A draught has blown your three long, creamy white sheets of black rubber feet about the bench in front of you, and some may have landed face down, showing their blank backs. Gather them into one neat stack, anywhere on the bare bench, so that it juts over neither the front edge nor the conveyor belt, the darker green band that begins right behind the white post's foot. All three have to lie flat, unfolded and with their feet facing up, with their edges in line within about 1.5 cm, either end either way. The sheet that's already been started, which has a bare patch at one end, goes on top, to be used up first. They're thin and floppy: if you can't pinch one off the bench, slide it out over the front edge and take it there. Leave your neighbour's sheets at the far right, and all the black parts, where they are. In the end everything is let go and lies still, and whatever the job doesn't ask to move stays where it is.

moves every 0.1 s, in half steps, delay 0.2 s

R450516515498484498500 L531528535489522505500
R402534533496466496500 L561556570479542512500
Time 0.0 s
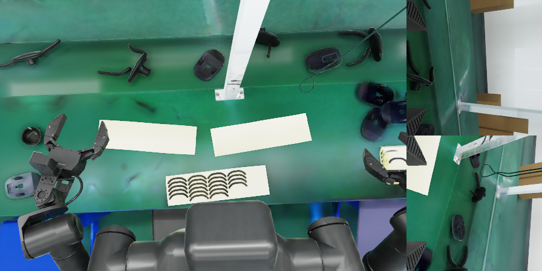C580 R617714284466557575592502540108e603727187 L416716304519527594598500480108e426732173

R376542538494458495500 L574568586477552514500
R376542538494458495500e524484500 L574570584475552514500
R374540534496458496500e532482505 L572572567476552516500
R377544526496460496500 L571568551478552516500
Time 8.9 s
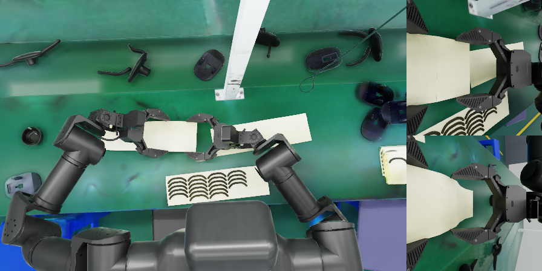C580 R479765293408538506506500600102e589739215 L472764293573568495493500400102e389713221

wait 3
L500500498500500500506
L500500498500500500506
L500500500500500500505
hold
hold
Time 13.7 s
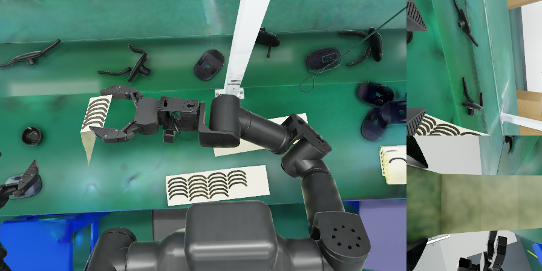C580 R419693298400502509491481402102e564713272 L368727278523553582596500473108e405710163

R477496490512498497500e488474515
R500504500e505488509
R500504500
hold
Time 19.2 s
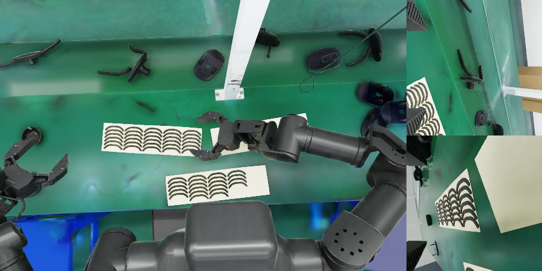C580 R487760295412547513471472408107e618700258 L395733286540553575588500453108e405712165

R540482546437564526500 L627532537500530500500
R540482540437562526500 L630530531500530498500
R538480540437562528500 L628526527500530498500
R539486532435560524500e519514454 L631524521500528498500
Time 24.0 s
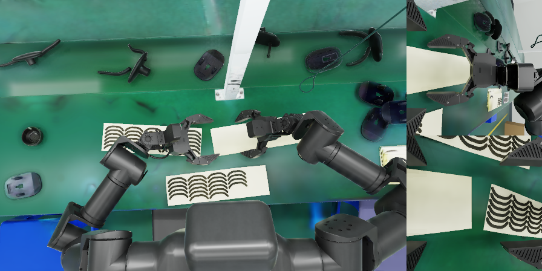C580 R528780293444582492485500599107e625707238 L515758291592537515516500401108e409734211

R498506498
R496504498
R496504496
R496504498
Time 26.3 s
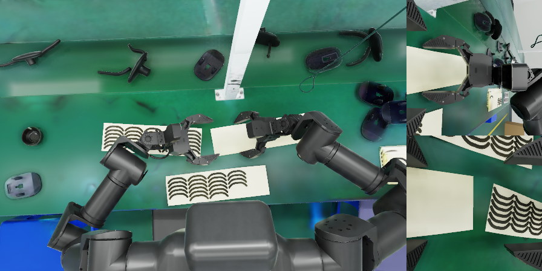C580 R527782293443582491484499599104e625708238 L515758291592537515516500401108e409734211

R502500498
R502498500500500498507
R500490500498500504500
R498480500497500510500
R498458502498500516500
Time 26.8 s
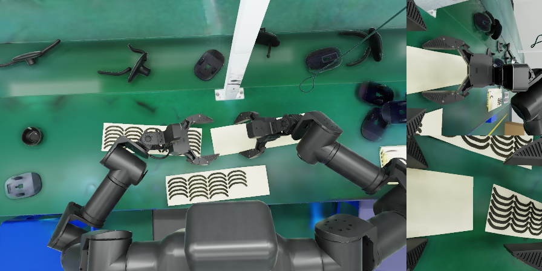C580 R528782293443582491484500599102e625708238 L515758291592537515516500401108e409734211

R498442504498500520500
R497434506498498522500
R498436504498498524500
R500462504499500514500
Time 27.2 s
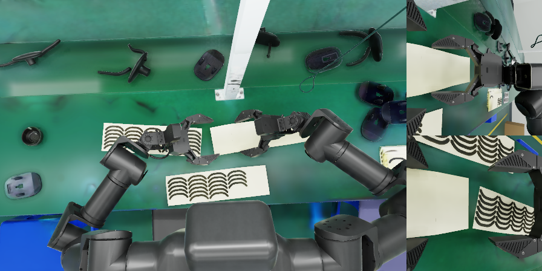C580 R527773293434574489484500599102e628705236 L515758291592537515516500401108e409734211

R504490502
hold
hold
R498496500
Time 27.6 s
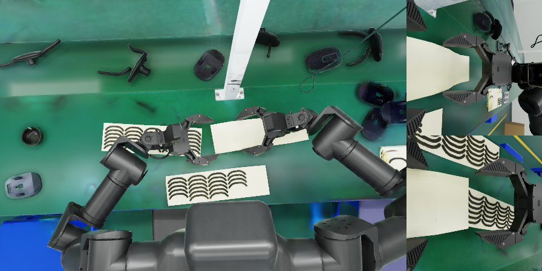C580 R527767294428568488484500599102e629703235 L515758291592537515516500401108e409734211

R498496500
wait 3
L508508503
L516516504
L520518504
L520516504
L518520504
L514522503
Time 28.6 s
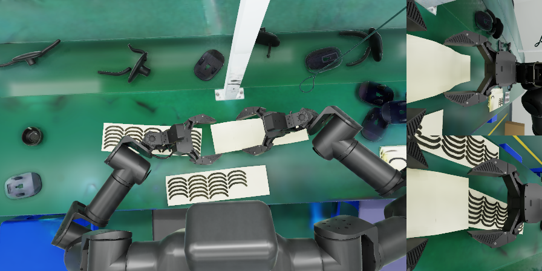C580 R527767294428568488484500599102e629703235 L518761291592537515516500401108e411735212

L508526503
L504524502
L502516502498500502488
L500504502498500502488
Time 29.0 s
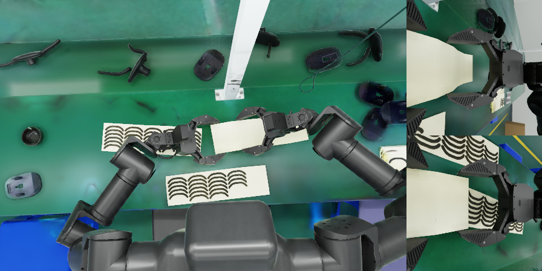C580 R527766294428568488484500599102e629703235 L520766292592537515516500401108e414736213

L500498502500500500489
L502498500500500498495
L502498500500500498495
L500498500500500500495
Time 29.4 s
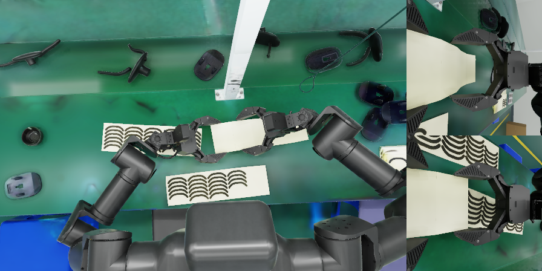C580 R527766294428568488483500599102e629703235 L520767292591538515516500401101e414737213

L500498500500500500505
hold
hold
hold
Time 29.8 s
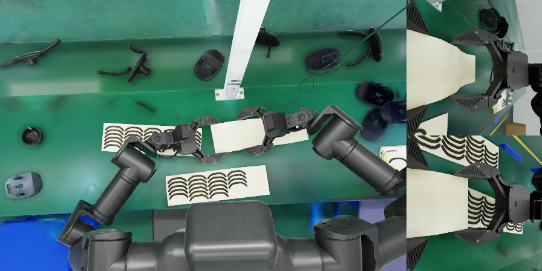C580 R527766294428568488484500599102e629703235 L520767292591538515516499401101e414737213

hold
hold
R500500500500500500514
R500500500500500500506
R500500500500500500505
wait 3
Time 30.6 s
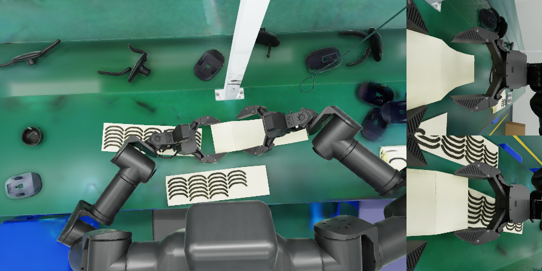C580 R527766294428568488484500599107e629703235 L520766292592538515516500401101e414737213

hold
R504464498
R508428499500502500500
R549424511504516500500
R585442512504530502500
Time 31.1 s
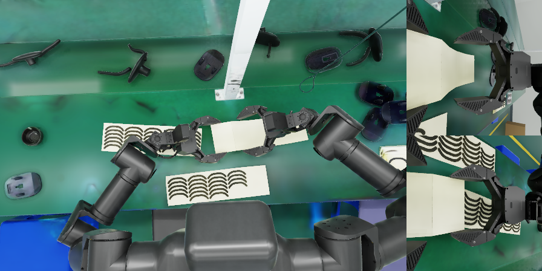C580 R527759293427568488484501599107e632696233 L520766292591538515516500401101e414736213

R622466506502538500500 L506464501
R634474503502542500500 L512426503
R643484500498542500500 L523390510507496495500
R647490496496544500500e468334499 L529386511507492491500
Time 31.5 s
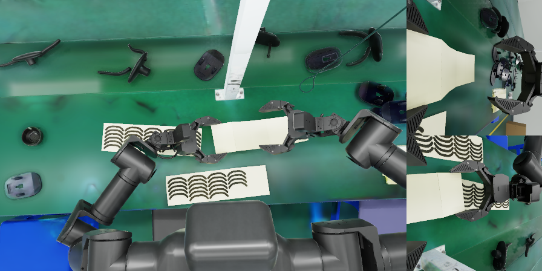C580 R542747297423563508507496600107e640672228 L521763292591539514516498401101e414736213

R644484502498546500500e469386485 L542380506508490483500
R643480500500544500500 L550376507508488477500
R640474506502546502500 L552376507510486477500
R640472508502546504500 L550378507510486477500
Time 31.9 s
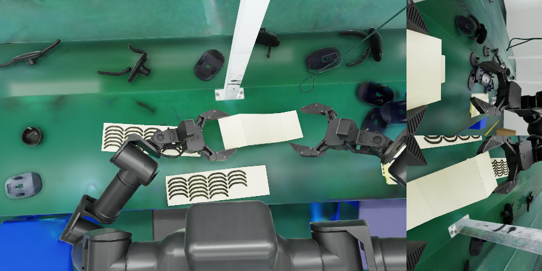C580 R572741298428560534541497591107e635638225 L529738294593528522523500403101e418738215

R640470508502546504500 L541388508520488484500
R638470505502546504500 L535400511527490491500
R636470505502544504500 L523418516538494500500
R634470505502544504500 L514430519546496506500
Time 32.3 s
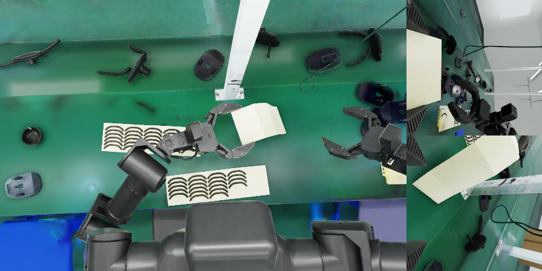C580 R600734300441556557569498573107e633630219 L537717296593515534533510406101e425741217

R634468505502546502500 L499450526557496518500e475482546
R634466505504544504500 L491460529564496524500e461474548
R578478502502526502500e496494476 L483474530569498531500
R526494499500508498500 L479478534573498533500
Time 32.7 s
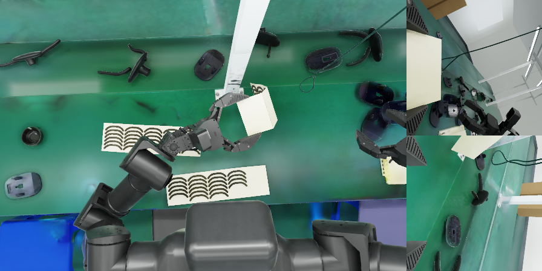C580 R627728302460553575588501547107e631627214 L537706302590510542533549419101e421737226

L476482536573498535500
L476482536573498535500
L473482530573498533500
L472482523573502531500
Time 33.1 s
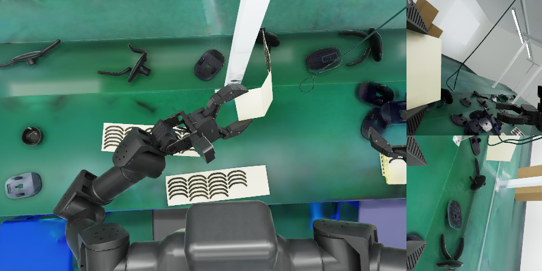C580 R630727302463553576590500544107e631626212 L533702308587508548518586452101e411730233

L465484509574508527500
L458486500574510525500e450454497
L451490487572514523500e449452487
L446486477572518521500
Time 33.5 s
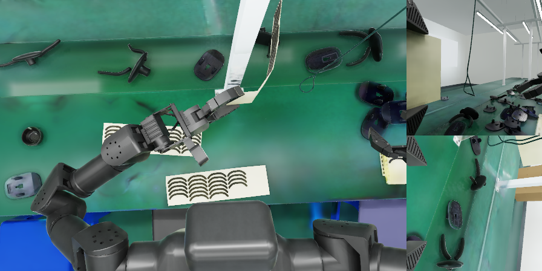C580 R630727302463553576590500544107e631626212 L527699311588500548498600505101e401720237

L441490470574522521500
L441488464574524519500
L439490462572524519500
L440490460572524519500
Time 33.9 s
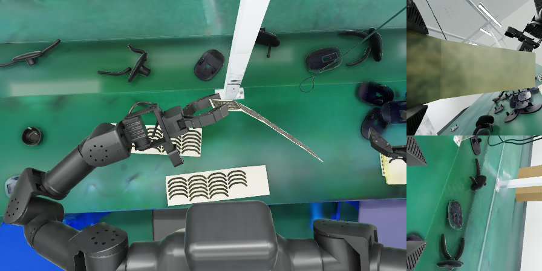C580 R630727302463553576590500544107e631626212 L516697305594491532489581557101e390709233

L442490458572526519500
L442488456572526519500
L442490458572524519500
L442492456574524519500e476452461
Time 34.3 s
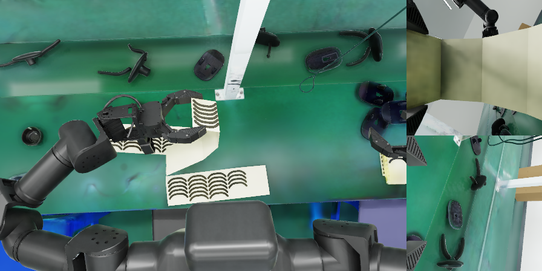C580 R630727302463553576590500544107e631626212 L504695296599494509494538592101e382698228

L467494473541514510500e488476477
L491496491510504503500
L502498496
hold
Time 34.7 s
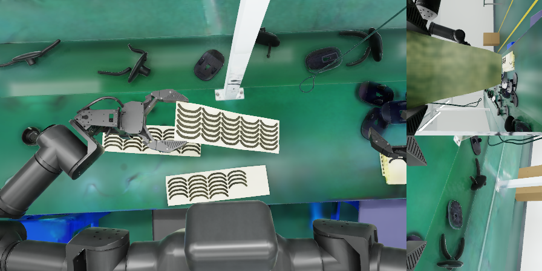C580 R630727302463553576590500544107e631626212 L495694290600503495505500600101e378690222

hold
hold
hold
hold
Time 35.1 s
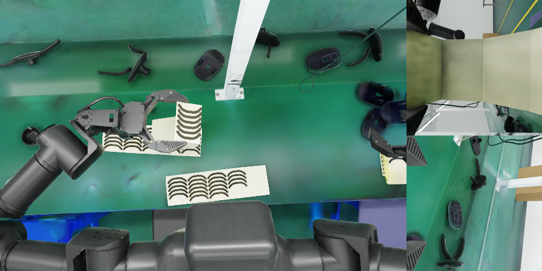C580 R630727302463553576590500544107e631626212 L495694290600504495505500600101e378690222

hold
hold
hold
hold
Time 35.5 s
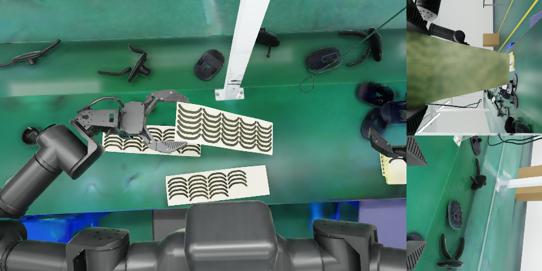C580 R630727302463553576590500544107e631626212 L495694290600504495505500600101e378690222

hold
hold
hold
hold
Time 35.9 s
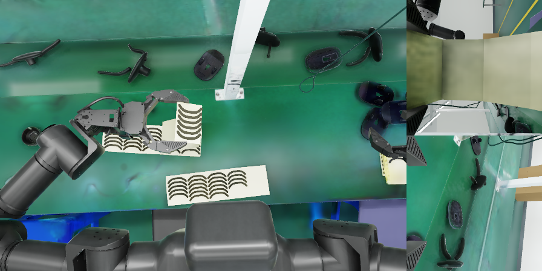C580 R630727302463553576590500544107e631626212 L495694290600504495505500600101e378690222

L494524499500500502500
L490546499499502506500
L490548501497500506500
L494534503
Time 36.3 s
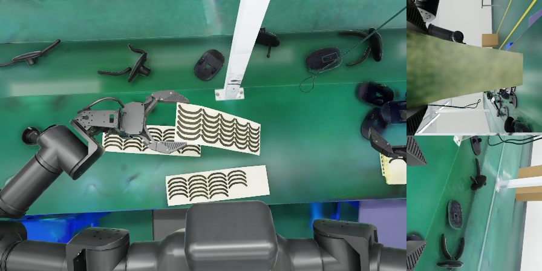C580 R630727302463553576590500544107e631626212 L494698290600506494506499600101e378690222

L494526501
L496522500
L496520500
L496520502498500502500
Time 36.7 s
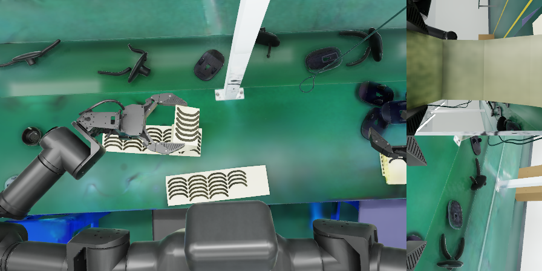C580 R630727302463553576590500544107e631626212 L493703290600507494506499600101e378691221

L496520502
L496520502
L494522499
L492522499498500502500
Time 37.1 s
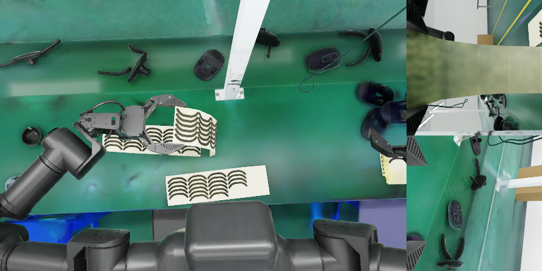C580 R630727302463553576590500544107e631626212 L492706290600508494506499600101e378692220

L464540502499500510500
L437556506501500514500
L413572510500498518500
L401578508498498522500
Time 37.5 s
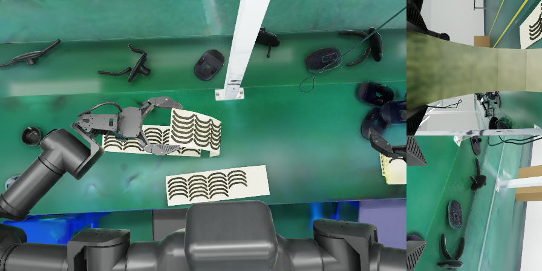C580 R630727302463553576590500544107e631626212 L488712290599511493507499600101e378690219

L397584508498498524500
L399584508500498522500
L403584507500498520500
L407584505498498520500
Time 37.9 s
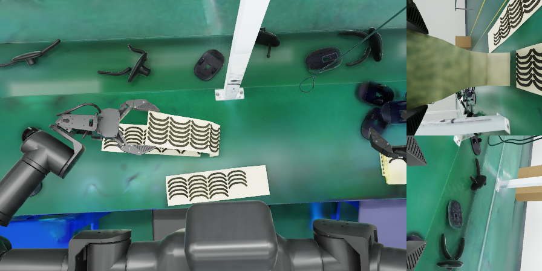C580 R630727302463553576590500544107e631626212 L468726291596526494507499600101e376681217

L413584506498498520500
L417582506500496520500
L421582504500496518500
L423584503498498518500
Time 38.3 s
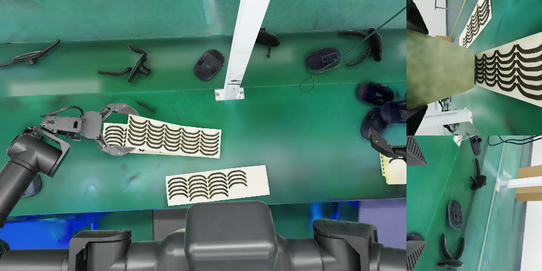C580 R630727302463553576590500544107e631626212 L450743292592540494507499600101e376681216

L429580503498498516500
L433572506501498514500
L445564507501498510500e514554499
L455556506e516556502
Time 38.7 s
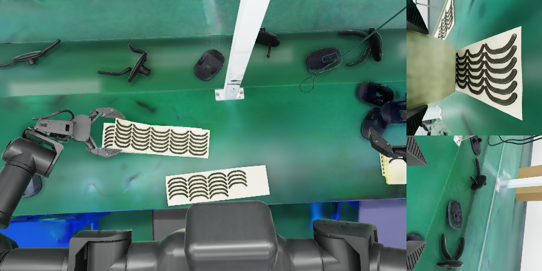C580 R630727302463553576590500544107e631626212 L434761293585552495506500600101e377689216

L461548506
L461546504
L478528502500498500514
L490510501500498502507
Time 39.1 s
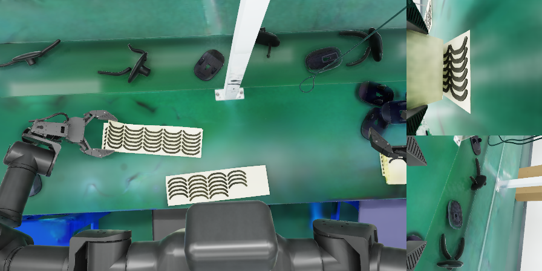C580 R630727302463553576590500544107e631626212 L427770294584554495506499600101e380697217

L496502500500500502506
hold
hold
hold
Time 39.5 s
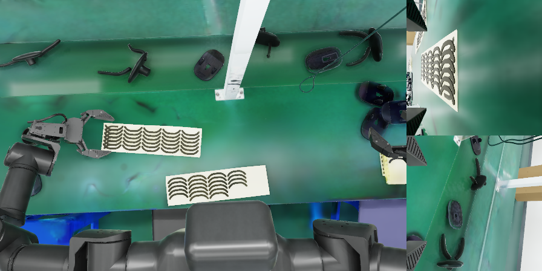C580 R630727302463553576590500544107e631626212 L425772294584554496506499600107e381700217

hold
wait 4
L486474501496498500500
L472446499494496499500
L503442490474482499500
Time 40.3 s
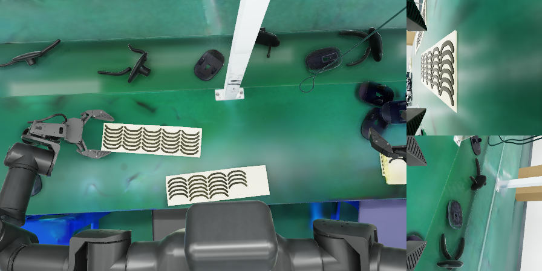C580 R630727302463553576590500544107e631626212 L424771293584554495505501600108e380696217

L547454474450466497500
L585468454432458495500
L600476445422454494500
L608476440420454492500
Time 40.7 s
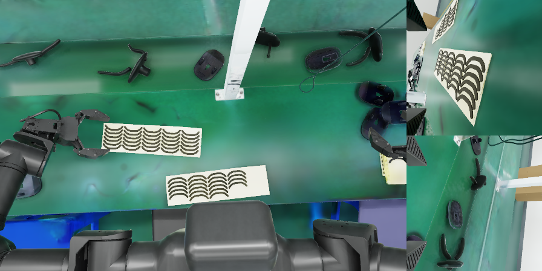C580 R630727302463553576590500544107e631626212 L428761292586551499486525596108e376684216

L608470448422452492500
L603470454424452495500
L603472456424454495500
L596480459430456495500
